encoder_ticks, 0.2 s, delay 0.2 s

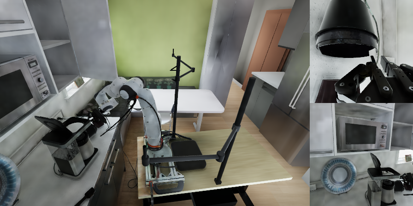R joints -8 13 -24 -126 106 145 -26, 598 -288 133, 82 9 -56, 57 -15 81, 20. Camera 79 891 976, -8 -86 -50, -100 9 0
1952,2196,1781,612,3254,3699,1749,20

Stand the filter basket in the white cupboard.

1958,2210,1788,623,3247,3696,1749,21
